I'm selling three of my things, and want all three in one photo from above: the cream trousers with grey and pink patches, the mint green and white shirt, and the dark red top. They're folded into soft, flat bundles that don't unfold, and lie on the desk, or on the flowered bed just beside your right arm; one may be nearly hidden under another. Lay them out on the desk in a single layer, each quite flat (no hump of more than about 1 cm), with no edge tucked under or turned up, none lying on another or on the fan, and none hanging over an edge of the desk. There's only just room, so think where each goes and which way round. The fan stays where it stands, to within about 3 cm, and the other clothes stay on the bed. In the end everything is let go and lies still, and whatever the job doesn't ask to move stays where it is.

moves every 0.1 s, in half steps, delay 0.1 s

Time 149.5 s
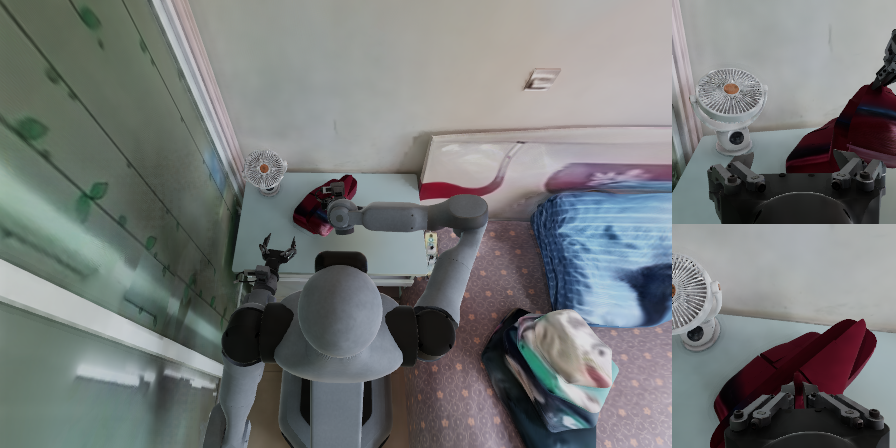C561 R495788435488574566599501517010e592712370 L448794403515524596599498485090e427775241

R544542461494500499492
R540546462494500499492
R538552460493498497492
R538554462493498497492e523494484
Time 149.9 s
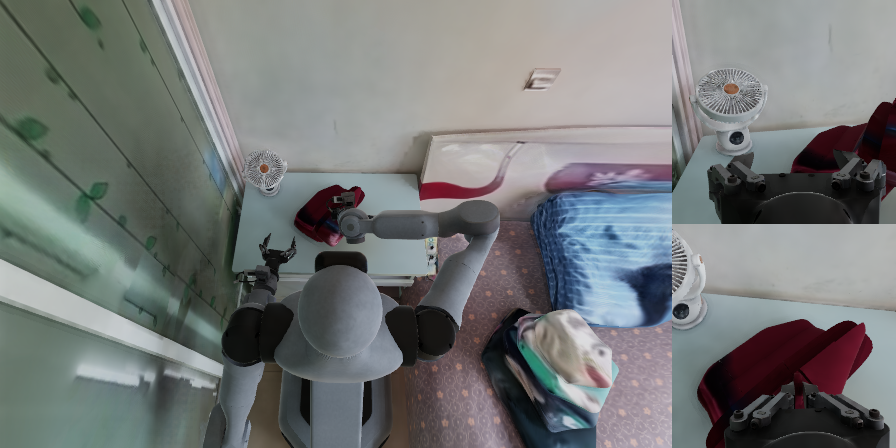C561 R504797428489577563599501516010e599712366 L448794403515524596599498485090e427775241

R538554462491498498492e522490487
R541554464491498496492
R539554466493500497492
R537558465493500497492
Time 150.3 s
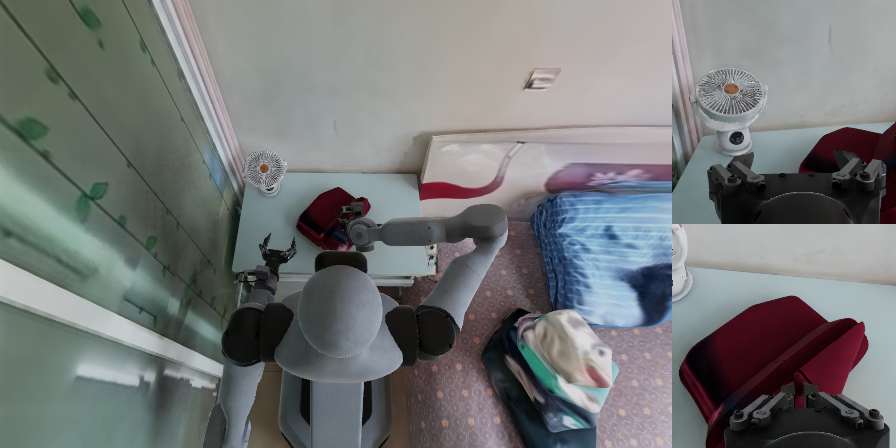C561 R512806422489580559599501516010e603712363 L448794403515524596599498485090e427775241

R536564463489498498492e514500491
R532554468491498498492e507490494
R533542474493500497492
R527534475
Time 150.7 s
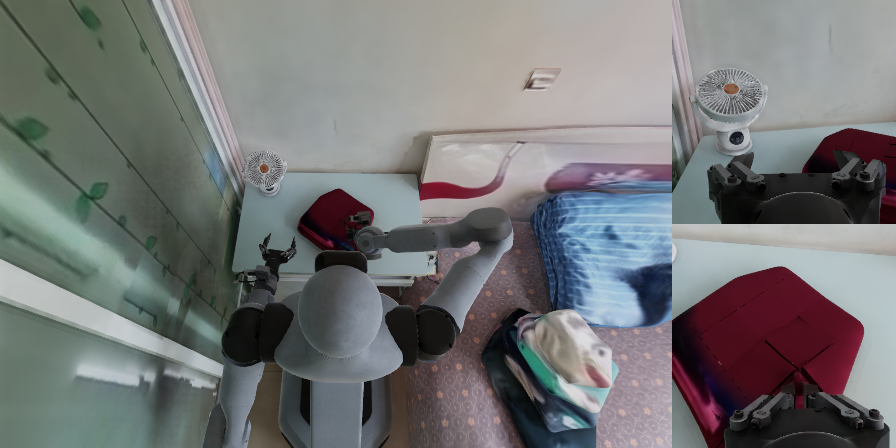C561 R518816417489583555599501517010e606713361 L448794403515524596599498485090e427775241

R526530478495500497492
R520526479e500490500
R516518482e500484500
R516514482
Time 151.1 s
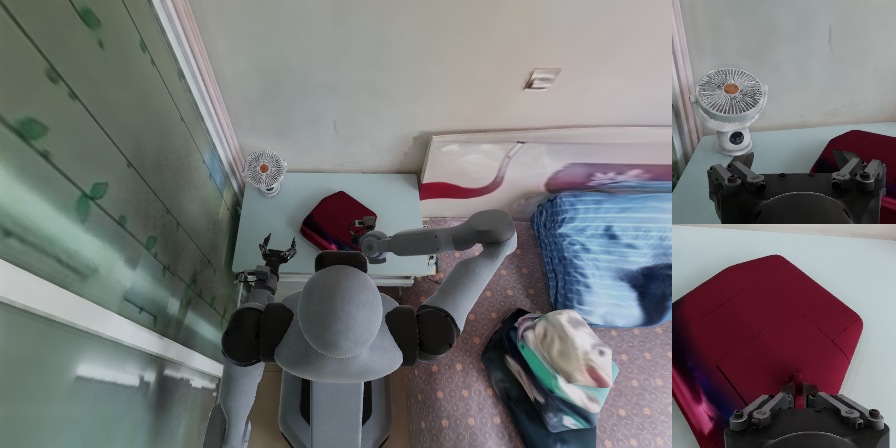C561 R522820413490584554599501516010e608713359 L448794403515524596599498485090e427775241

R514512482
R515510484
R513510485
R511510485e500488500
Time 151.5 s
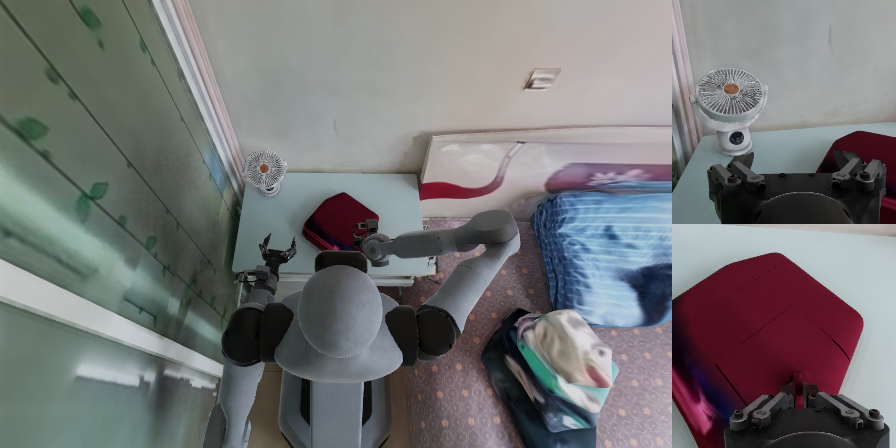C561 R524821412490584554599501516010e609711359 L448794403515524596599498485090e427775241

R511510485e500486500
R511508487
R506508490
R504506493
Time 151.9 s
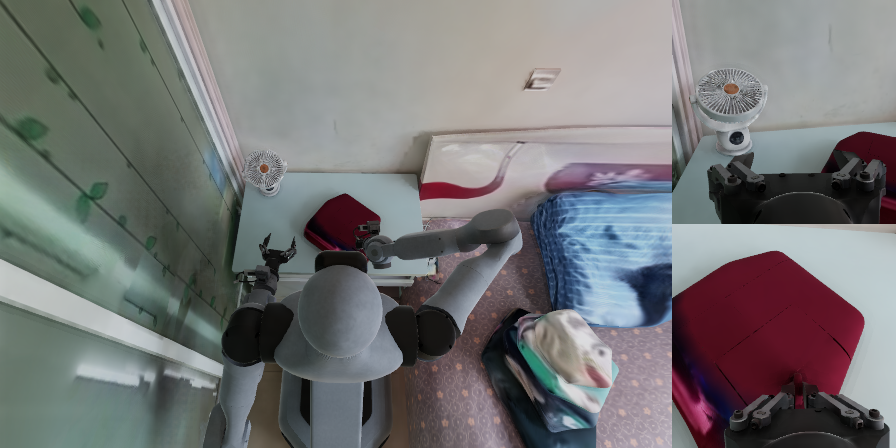C561 R526822410490584554599501516010e609710358 L448794403515524596599498485090e427775241

R503506493
R503506493
R503506493
R503506493
R501504496
R501502498
hold
R500506498
R500510498
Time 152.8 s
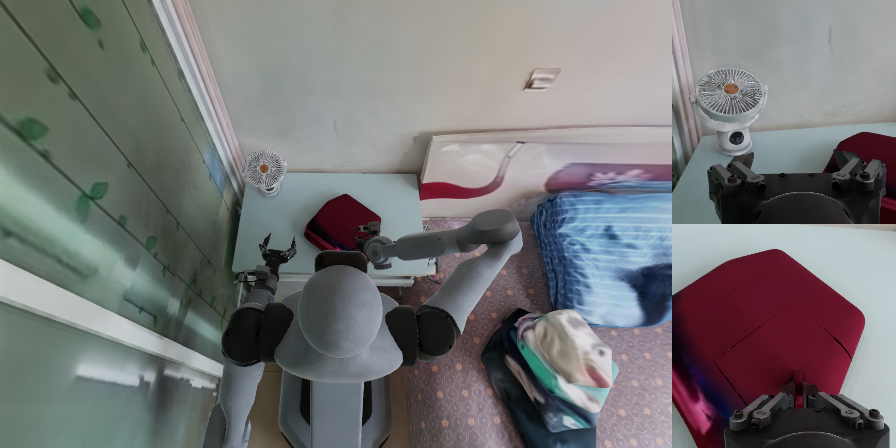C561 R526823410490584553599501517010e609710358 L448794403515524596599498485090e426774241

R500510498500500500524 Le470494505
R500504502500500500524 Le470494505
R500500502500500500519
R500502502500500500506
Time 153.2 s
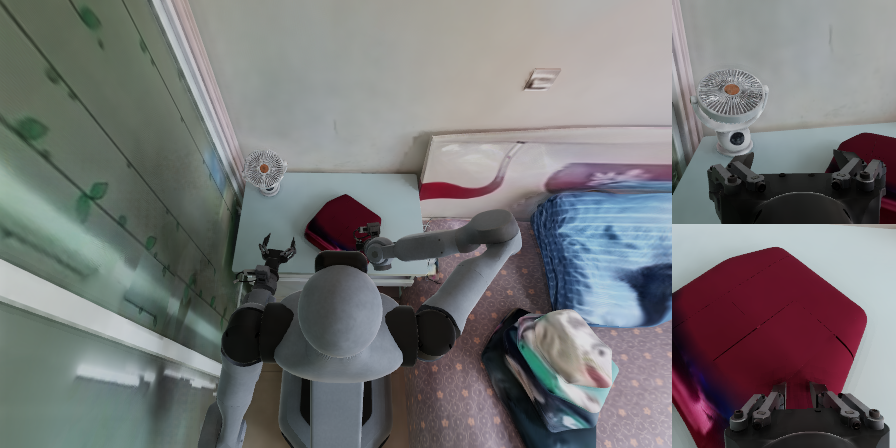C561 R526824409490584553599501517028e609711358 L448794404515524596599499485090e424774241

hold
hold
hold
R501470498
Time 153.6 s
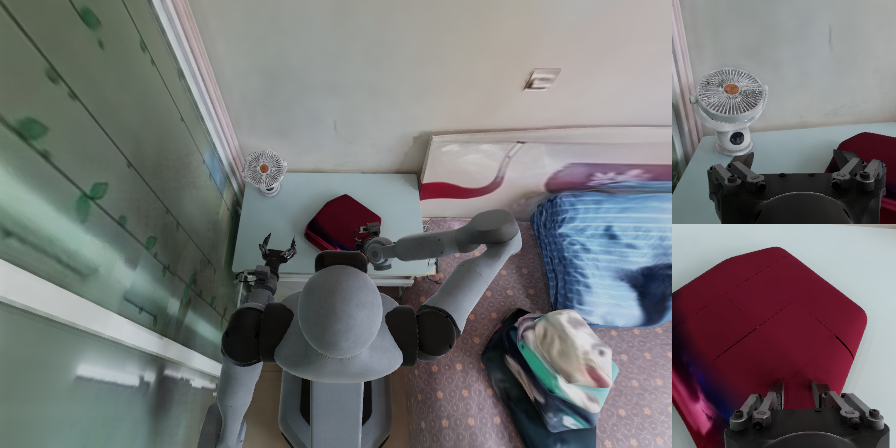C561 R526824410490584553599501517031e609710358 L448794403515524596599499485090e423774241

R503440495
R501420498 Le466492506
R498448500 Le461490507
R522464505502506501513
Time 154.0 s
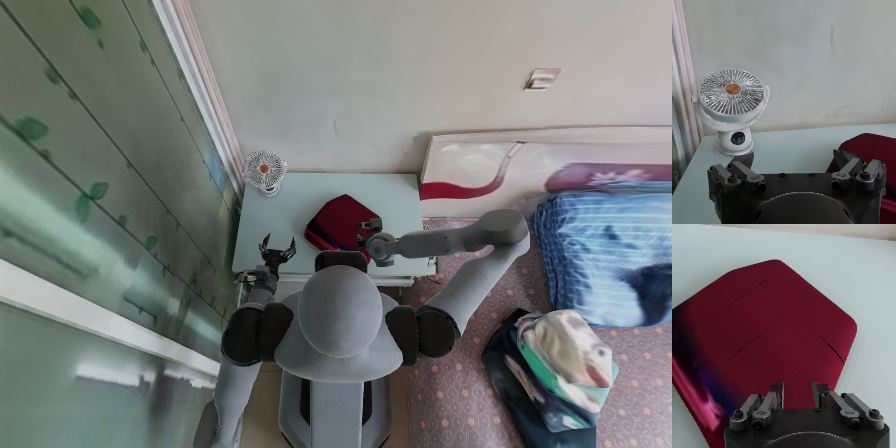C561 R527813409490584553599501517032e613705354 L448794404515524596599499485090e421773242

R551468508502514500513
R552468510502514500509
R552480510502514501500 Le471492507
R563486514504518501500 Le469492507
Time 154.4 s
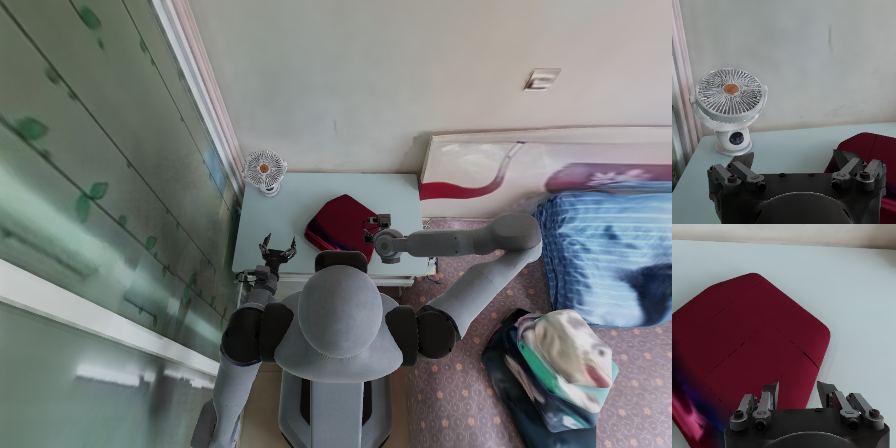C561 R536809410495584554600501509044e617703349 L448794404515524596599498485090e419773242

R572490516504520499500
R550492511502512500500
R550492513502512500500
R563492516504516499500
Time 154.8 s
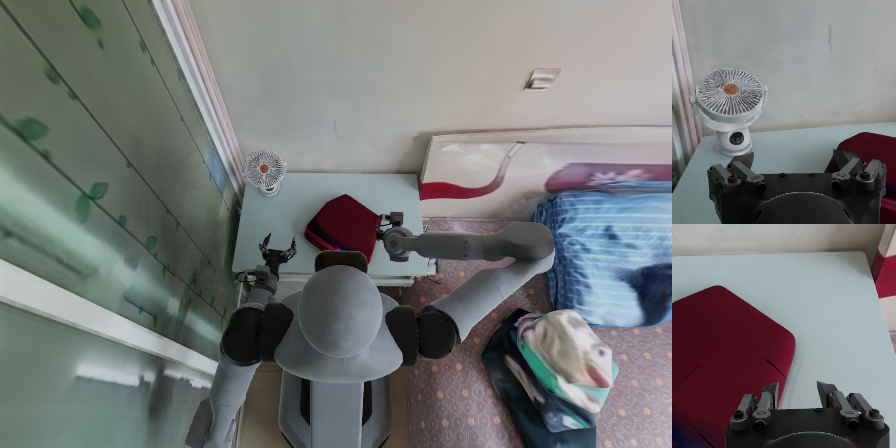C561 R549807413501583556600500497044e623702342 L448794403515524596599498485090e416772243

R574492518504520499500
R552492512502514500500 Le484496504
R552492512502514500500 L519508518496496501460e500520527
R564492512504518499500 L537518534494492501460
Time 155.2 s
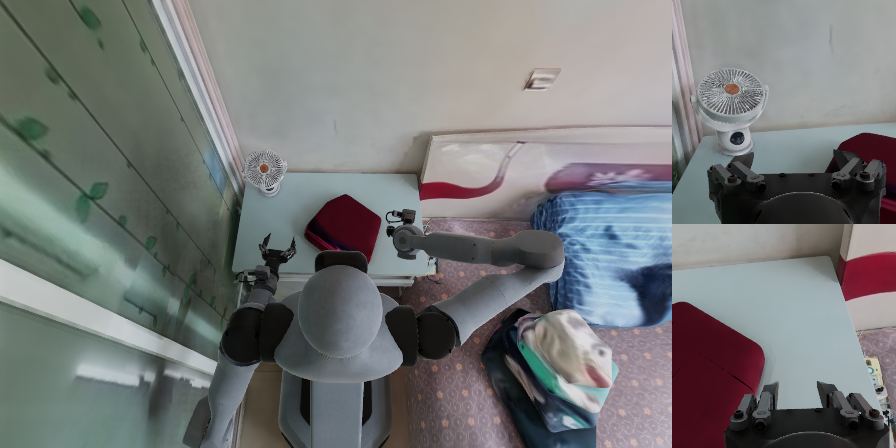C561 R559806415507582556599500487044e626702336 L449795404514525596599499486085e416773244

R577492513504520499500 L550514546496490499465
R551492508502512501500 L534512531496494499485
R551492507502514501500 L534510533496494499495e508532550
R563492504502518500500 L536518541494490501500e511538565
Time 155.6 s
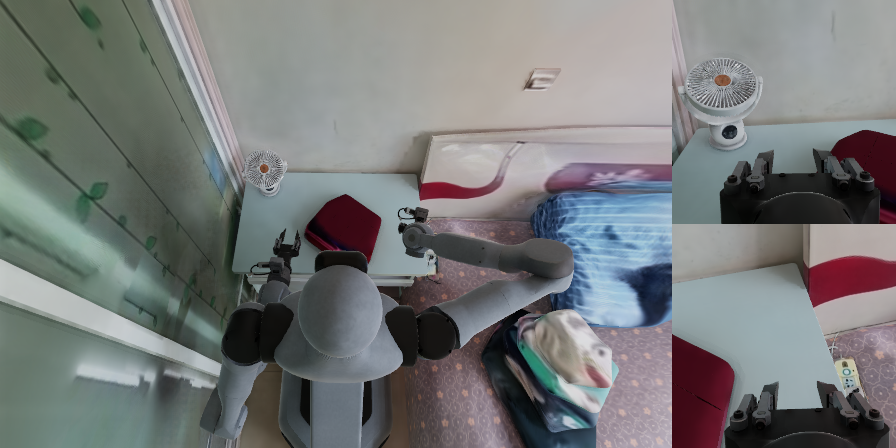C561 R572805416513581557597501475044e630703329 L456799411506530595600499494045e423782254

R577492503504520499500 L554518547494492499500
R550494503504512499500 L536512531496494499500
R551496498502512500500 L532510532498494500500e507524554
R563492496502516500500 L536518539494492501500e509528572
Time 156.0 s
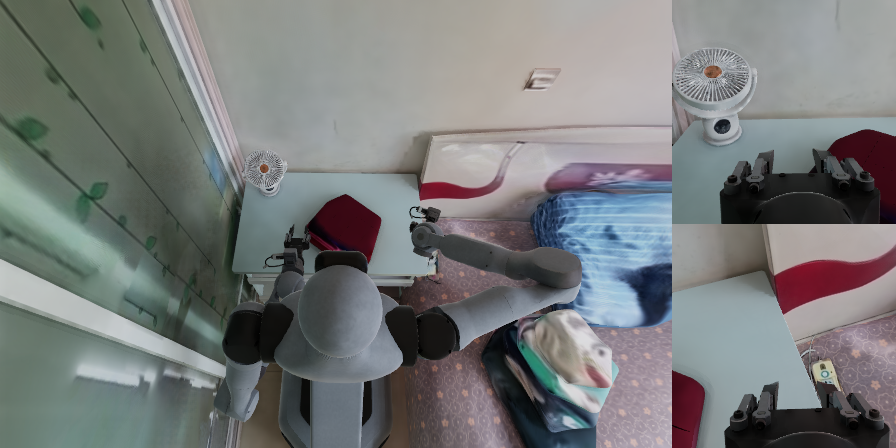C561 R584805416520581556594501465044e633703323 L463802418501533594600498500045e428789265

R577494494503520497500 L552520545492492502500
R549496497501512498500 L534510531496494501500
R550496492502512500500 L534512531496494499500e510516559
R563494487502516500500 L534520539494490501500e513516575
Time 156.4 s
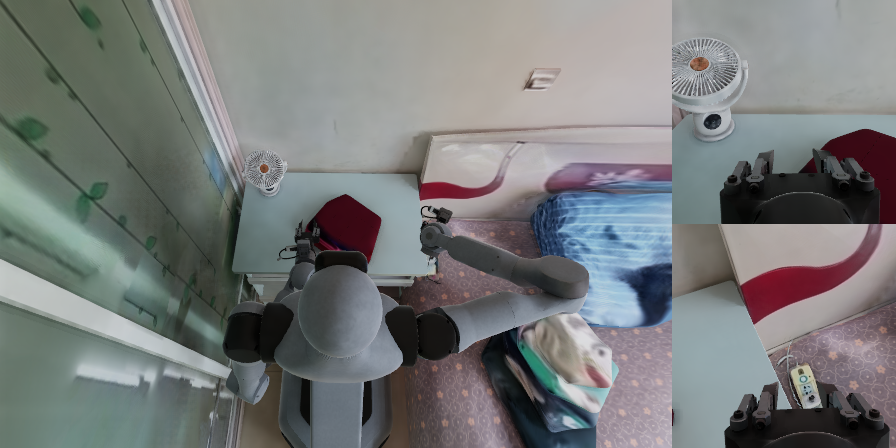C561 R595804415526580554590500457044e635704317 L471805424497537593600498504045e433793276

R576494482504518499500 L550518546494492501500
R551494490504512499500 L536514531496494501500
R551496488501512498500 L532514532496494501500e516506560
R560494486501516498500 L534520539492492502500e519506574
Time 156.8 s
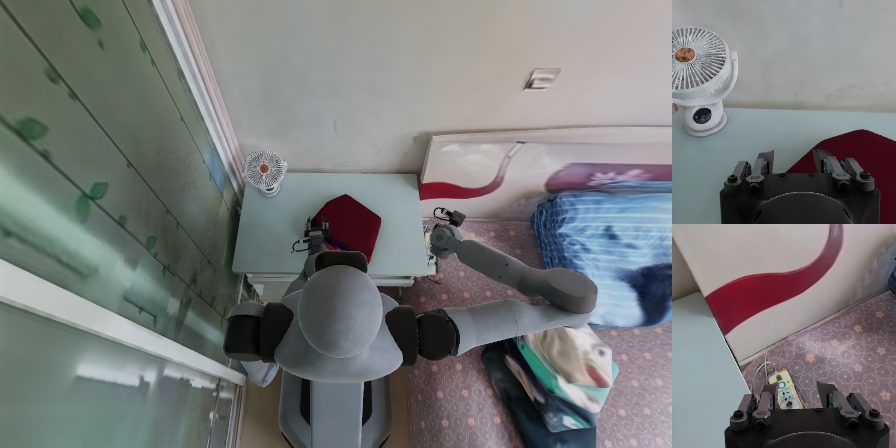C561 R608804412532579552585500447044e637705309 L478809432490542590599499512045e440796289

R574494481502518500500 L546516547494492501500
R551496488502512500500 L534512531496494501500
R552496486504512499500 L513506513e489498540
R561494481503516497500 L497500505e462496538
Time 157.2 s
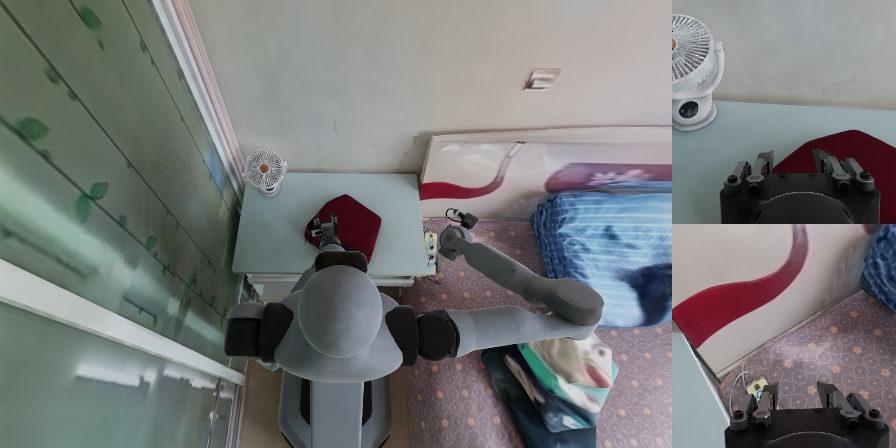C561 R619804409537578550580500440044e638707303 L485812438487545589599499515045e445797298

R573496477501520498500 L497496505
R548496487502512500500
R549496480504512499500 Le468494528
R558496474504516499500 L497498503e457492537
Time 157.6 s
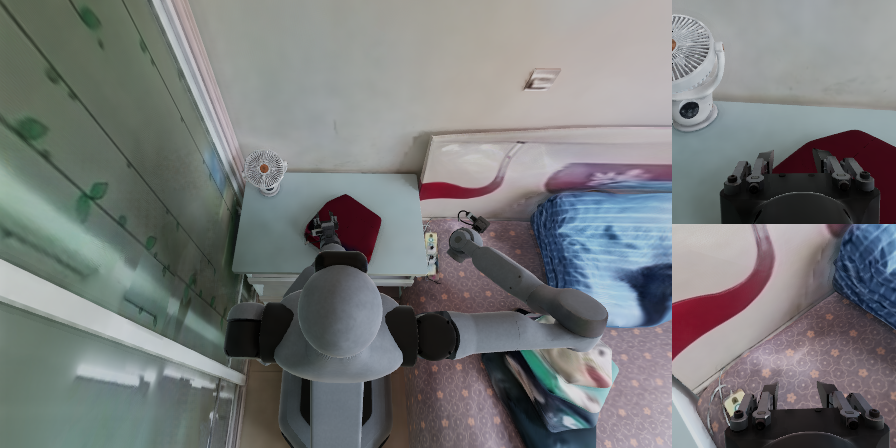C561 R630804404543577546573500432044e638708297 L485812438486545588599500515045e440796302

R567496470502520500500 L497494505
R545494481501512498500
R544494477503512497500 Le463490533
R554496467503514497500 L500504498e453486544
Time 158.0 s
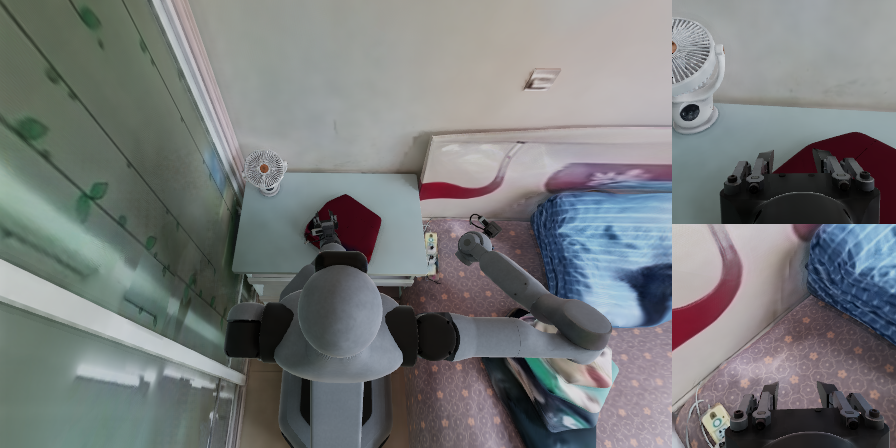C561 R642804398549576542565500424044e638710290 L485812438486545588599500516045e435795307

R562498459501518498500 L499496502
R542496476502512500500
R539496474502512500500 L497504497e468488532
R549496462501514498500 L498504499e464484537
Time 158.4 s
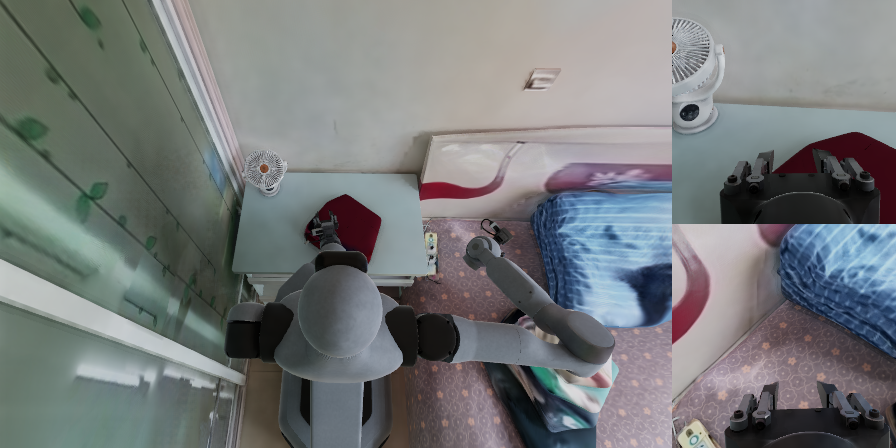C561 R651804391553576538558500418044e638711283 L485812438486545588599500515045e431794311

R558496451501516498500 L497498503
R540496468501512498500
R540498468501512498500 L498504499
R548498458501514498500 Le479490523
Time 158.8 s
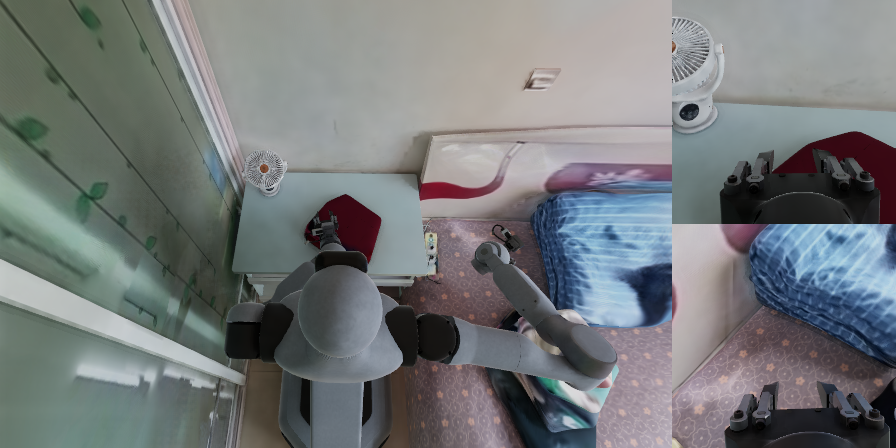C561 R660804384557575533550500414044e637713276 L485812438486544589599500515045e428793314

R558500447501518498500 Le479490523
R539498466501512498500
R539496466501512498500
R547496456503514497500
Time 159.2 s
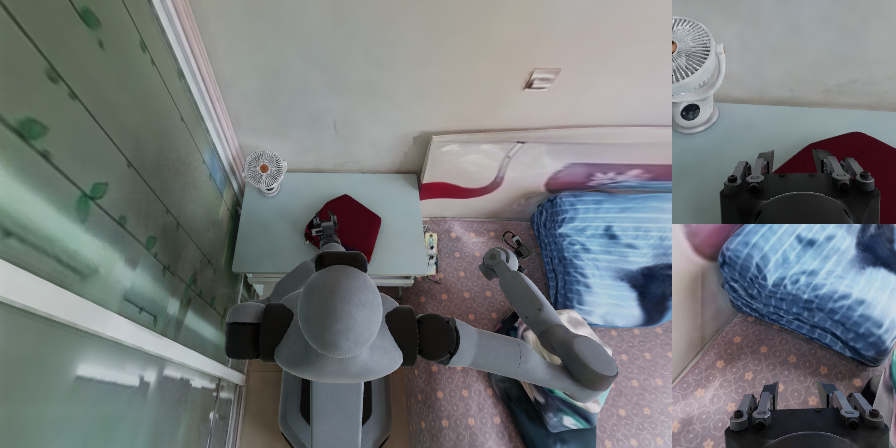C561 R668804376561574529543500410044e636714271 L484811439486544589599501515045e426792316

R557498446501518498500
R539500464502512500500
R535498465501512498500 Le489494513
R542500451501514498500 Le489494513
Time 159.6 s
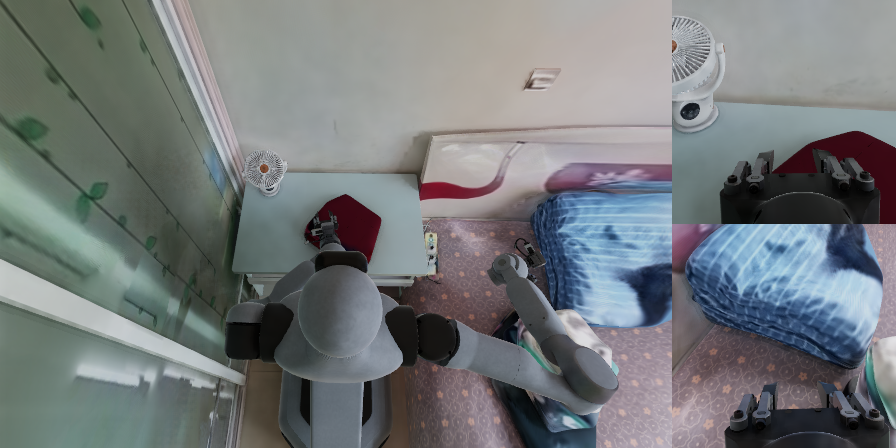C561 R678805366564573523533500406044e633716264 L484812438486544589599500515045e425791316

R550500441501518498500e485516462
R534498461501512498500
R528500463501510498500
R533500449501514498500
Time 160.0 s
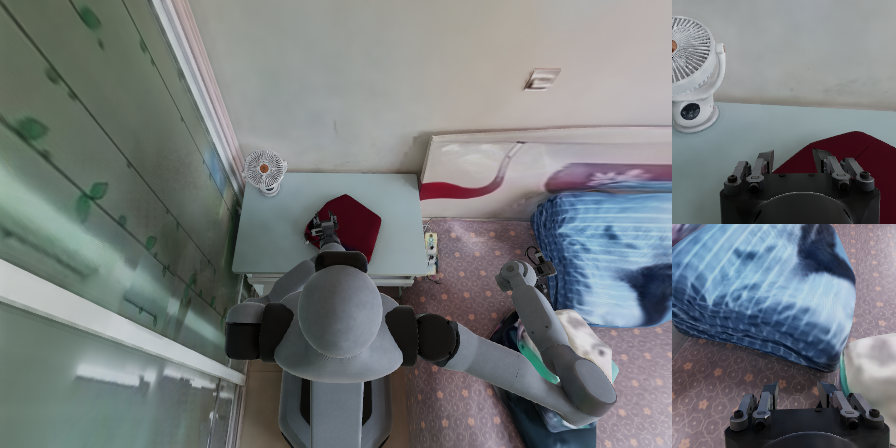C561 R685805357567572517525500403044e631718259 L484812438486544589599501515045e424791318

R540502435501518498500
R527498459501512498500
R524500455500510498500
R528500444500514498500
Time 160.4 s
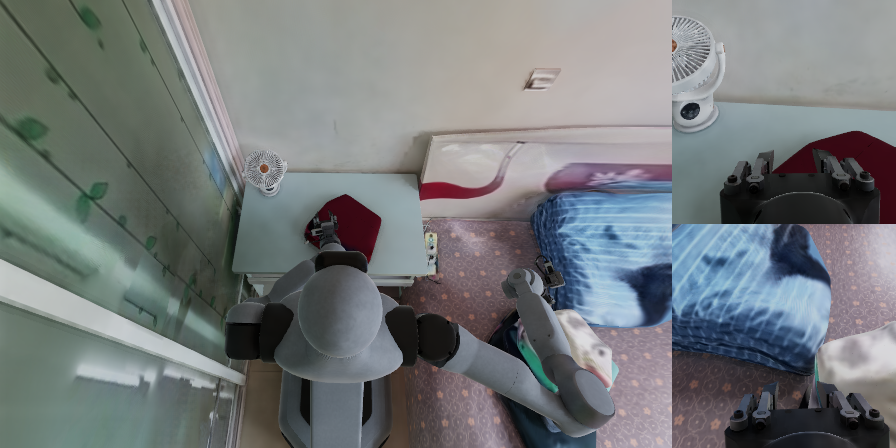C561 R691806347569572511516500401044e629719254 L484812438486544589599500515045e424791318

R533502431501516498500
R522498456501510498500
R520500454500512498500
R524500443501514498500
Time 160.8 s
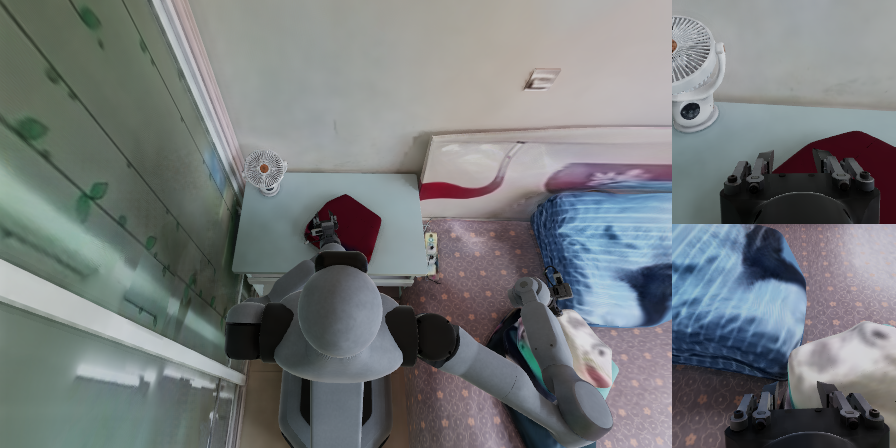C561 R696807336570571505507500400044e626719248 L484812438486544589599500515045e424791318

R528502428501516498500e477512464
R519500450501512498500
R518500455501512498500
R523502441500514498500
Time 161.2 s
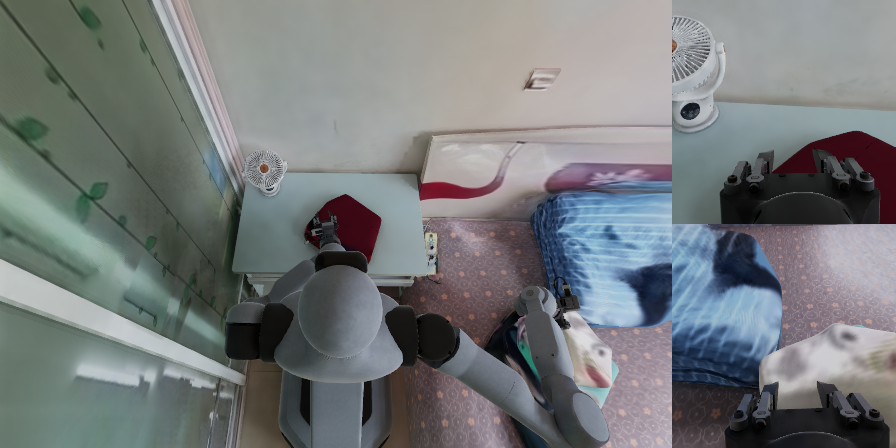C561 R700808325571570499499500400044e623721244 L484812438486544589599500515045e424791318

R528504428499516496500
R519500450501510498500
R517500451501510498500
R523500441500514498500
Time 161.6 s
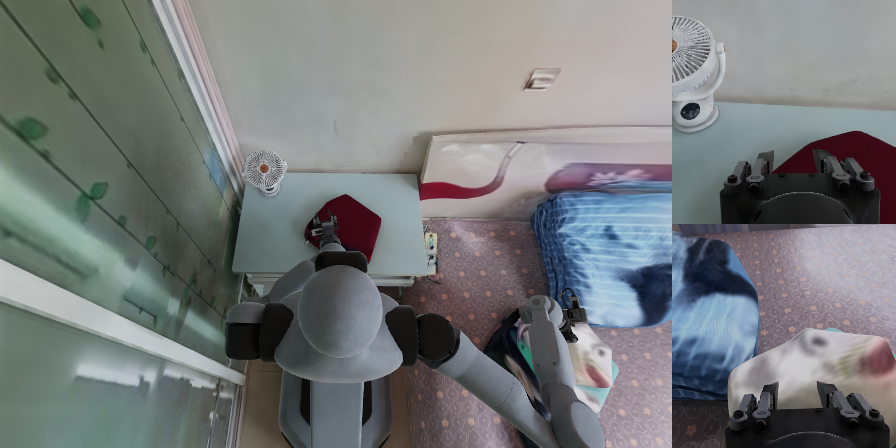C561 R704809312572569493490500401044e619721240 L484812438486544589599500515045e424791318

R525502432500516498500
R519500450501512498500e484514483
R517500457501510498500e484514485
R514500464501508498500
